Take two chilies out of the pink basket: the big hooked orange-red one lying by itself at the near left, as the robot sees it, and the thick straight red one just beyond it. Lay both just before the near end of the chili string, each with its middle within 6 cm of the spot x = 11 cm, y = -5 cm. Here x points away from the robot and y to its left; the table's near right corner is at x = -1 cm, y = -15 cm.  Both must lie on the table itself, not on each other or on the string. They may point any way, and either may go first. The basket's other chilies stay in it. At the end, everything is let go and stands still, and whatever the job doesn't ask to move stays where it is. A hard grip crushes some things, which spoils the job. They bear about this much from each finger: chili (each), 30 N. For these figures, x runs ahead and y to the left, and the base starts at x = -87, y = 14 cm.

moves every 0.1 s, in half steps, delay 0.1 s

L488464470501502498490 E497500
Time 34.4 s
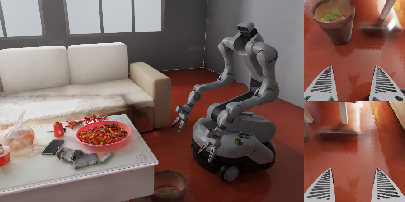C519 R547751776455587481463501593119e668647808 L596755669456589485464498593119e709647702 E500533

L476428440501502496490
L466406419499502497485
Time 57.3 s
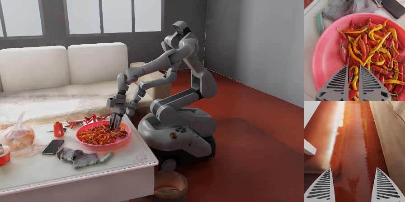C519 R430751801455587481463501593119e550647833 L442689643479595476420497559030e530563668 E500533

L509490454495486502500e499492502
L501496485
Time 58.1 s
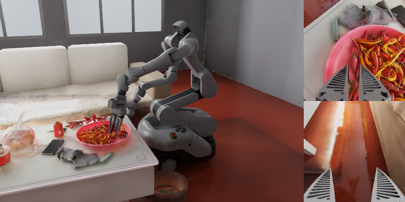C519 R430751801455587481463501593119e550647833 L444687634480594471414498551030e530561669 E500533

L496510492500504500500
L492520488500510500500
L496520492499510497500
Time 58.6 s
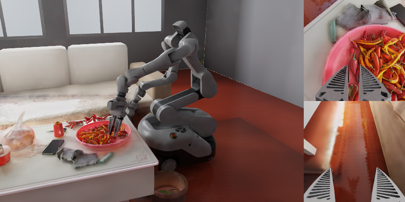C519 R430751801455587481463501593119e550647833 L442690632479594472416498554030e528563670 E500533

L498522495501506498500e480500514
L499522497e480502514
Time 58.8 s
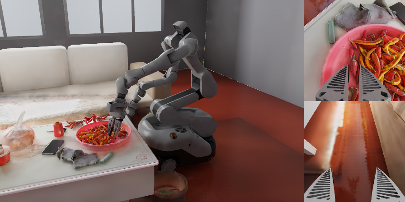C519 R430751801455587481463501593119e550647833 L442692631479594472417498556030e527564671 E500533

L487514495
L489520494
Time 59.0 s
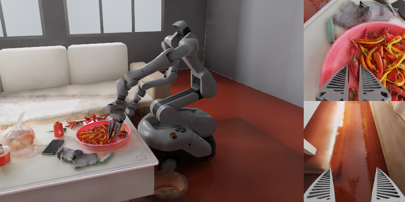C519 R430751801455587481463501593119e550647833 L441694630479594472418498557030e525564672 E500533

L499528497
L500524500
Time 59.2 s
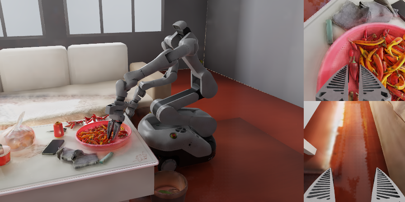C519 R430751801455587481463501593119e550647833 L440696629478594472418498557030e523565673 E500533

L500520500
L500518500
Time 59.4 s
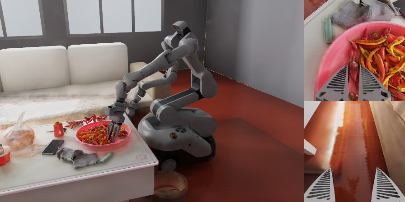C519 R430751801455587481463501593119e550647833 L440697629478594472418498557030e522567674 E500533

L500518500
L500512500499504497495
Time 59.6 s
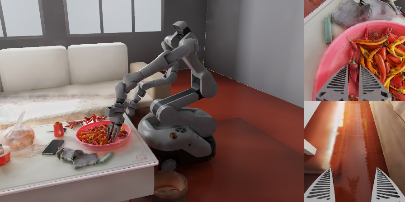C519 R430751801455587481463501593119e550647833 L440699628478594472418498557030e522568675 E500533

L501506503499504497495
L501504503500502500495
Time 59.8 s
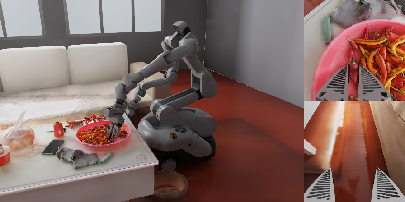C519 R430751801455587481463501593119e550647833 L439699628479594472418498557027e521568675 E500533

L504504501500500500495
L503502499500500500495
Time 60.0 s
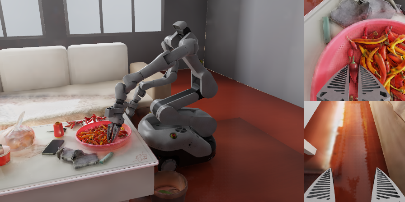C519 R430751801455587481463501593119e550647833 L439700629478594473418498557023e521568675 E500533

L503502499500500500495
L503502499500500500495
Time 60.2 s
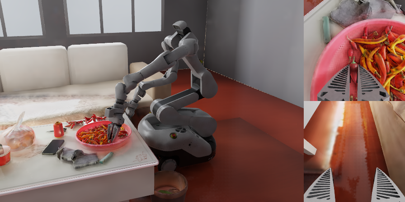C519 R430751801455587481463501593119e550647833 L439700629478594472418498557020e521568675 E500533

L502502501500500500495
hold
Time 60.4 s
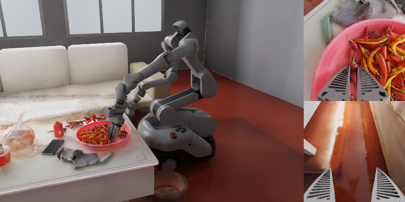C519 R430751801455587481463501593119e550647833 L440700628478594472418498557017e521568675 E500533

hold
hold
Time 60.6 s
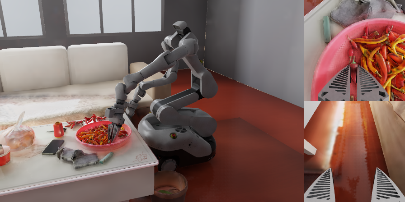C519 R430751801455587481463501593119e550647833 L440700628478594472418498557016e521568675 E500533

hold
L500466500
L500430500
L493406514
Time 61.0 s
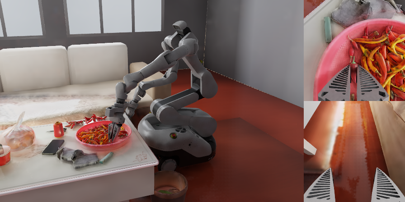C519 R430751801455587481463501593119e550647833 L440697629479594472418499558016e523566674 E500533

L489400530
L487402546
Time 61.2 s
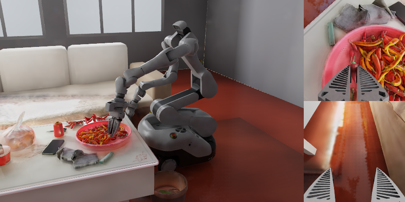C519 R430751801455587481463501593119e550647833 L441688631480594472418499558016e526561672 E500533

L486402555
L489438536e510456502
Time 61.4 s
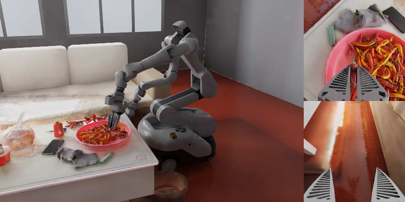C519 R430751801455587481463501593119e550647833 L440679635480594472418499558016e528556670 E500533

L491474512e498476506
L491488501
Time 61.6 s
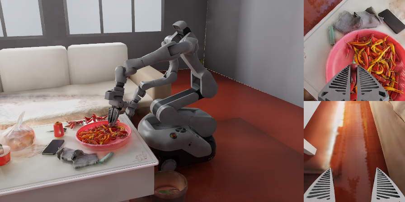C519 R430751801455587481463501593119e550647833 L440675638479594472418499557016e529552670 E500533

L492492504
L497496503
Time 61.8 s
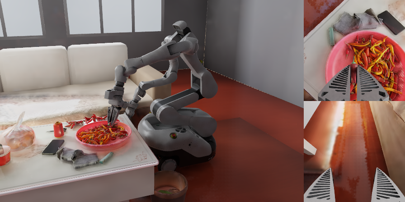C519 R430751801455587481463501593119e550647833 L439674638479594472418499557016e529552671 E500533

L497498503
hold
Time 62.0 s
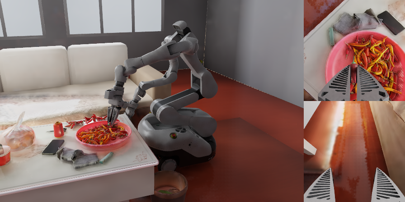C519 R430751801455587481463501593119e550647833 L439674638479594472418498557016e529551671 E500533

hold
hold
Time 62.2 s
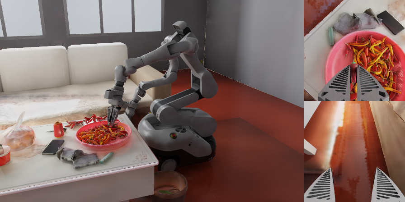C519 R430751801455587481463501593119e550647833 L439674639478594472418498558016e529551671 E500533

hold
L482506536498510499500e488498510
L445522635497530501500e458498533
L420542758497556501500e424496566
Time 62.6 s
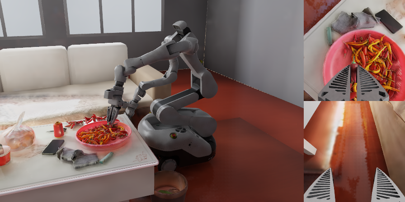C519 R430751800455587481463501593119e550647833 L436675644477594473421498561016e526551673 E500533

L447530694497542501500e444496552
L471538731498550499500e439498565
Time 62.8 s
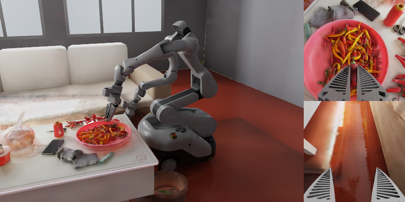C519 R430751801455587481463501593119e550647833 L428679668472593477433498574016e520551678 E500533

L500554792500562500500e429500589
L510544726503546499500e449502569
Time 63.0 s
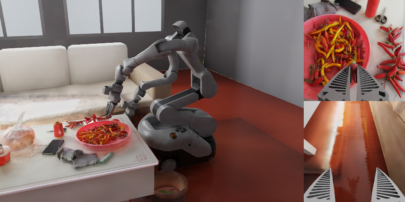C519 R430751801455587481463501593119e550647833 L425683690469593481446499584016e514551684 E500533

L533536675501538498500e461502558
L535530637500530500500e471504549
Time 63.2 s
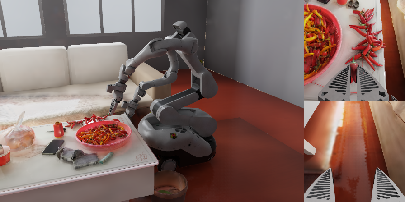C519 R430751801455587481463501593119e550647833 L427687712467593487460498592016e509551692 E500533

L527520593501520498500e482502532
L504504523500506500500
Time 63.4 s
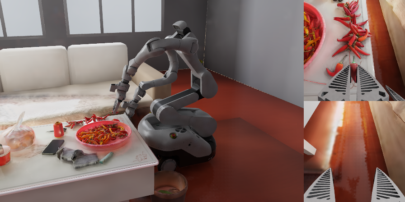C519 R430751801455587481463501593119e550647833 L430690725466594491469498595016e507551696 E500533

L499502502
hold
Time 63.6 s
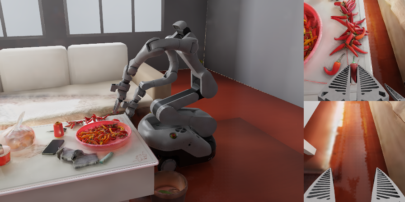C519 R430751801455587481463501593119e550647833 L430690726466594491470498595016e506551697 E500533

hold
hold
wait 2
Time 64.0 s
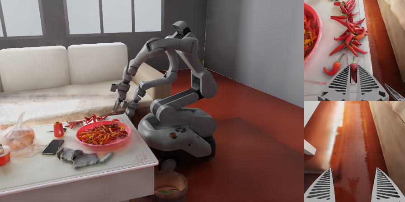C519 R430751801455587481463501593119e550647833 L430690727466594491470498595016e506551697 E500533

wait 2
L500510500
L498522499
L500520500
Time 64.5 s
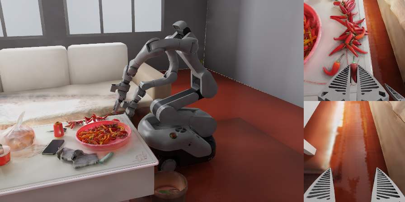C519 R430751801455587481463501593119e550647833 L430691727466594492470498595016e506552697 E500533

L501522498
L499526497e489510517
